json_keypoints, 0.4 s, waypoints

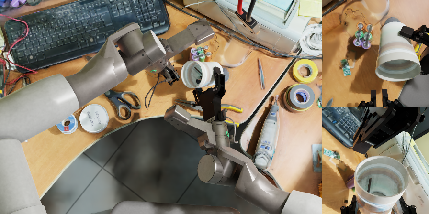R 513 -40 84, 96 13 -24, 27 -58 77, 64. L 512 54 124, 16 -28 -95, -84 -54 1, 9. Camera 115 57 1264, 26 2 -97, 7 -100 0
{"right": {"points": [397.8, -55.1, 112.7, 501.8, -14.9, 51.4, 524.6, -64.2, 116.0]}, "left": {"points": [492.2, 87.1, 237.7, 499.3, 46.1, 124.2, 524.0, 62.0, 123.8]}}

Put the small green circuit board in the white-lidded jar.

{"right": {"points": [397.8, -55.0, 112.7, 507.3, -26.8, 67.0, 519.1, -52.4, 100.4]}, "left": {"points": [521.3, 106.3, 215.5, 526.9, 63.0, 100.9, 564.0, 97.9, 100.8]}}
